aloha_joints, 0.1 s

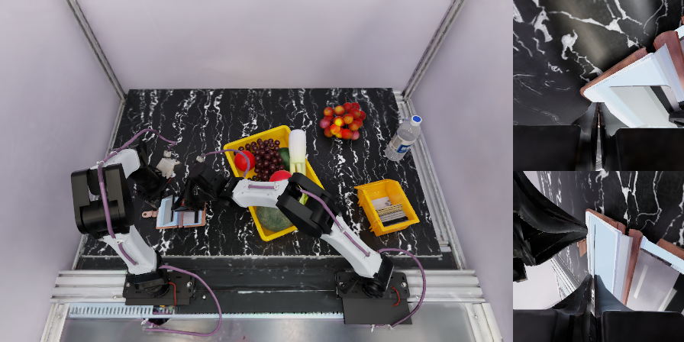R joints 62 139 99 4 -14 71, 235 283 43, 17 81 -56, 4 -58 -82, 1. L joints 11 101 57 -48 11 43, 253 351 16, 1 -18 -98, -52 -84 15, 0. Camera -172 14 963, 50 1 -86, 0 -100 -1
[0.195, 1.756, 1.002, -0.842, 0.187, 0.746, 0.00, 1.080, 2.435, 1.734, 0.078, -0.238, 1.243, 0.02]

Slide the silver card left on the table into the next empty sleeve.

[0.195, 1.757, 1.002, -0.842, 0.186, 0.746, 0.00, 1.080, 2.432, 1.725, 0.094, -0.241, 1.246, 0.17]
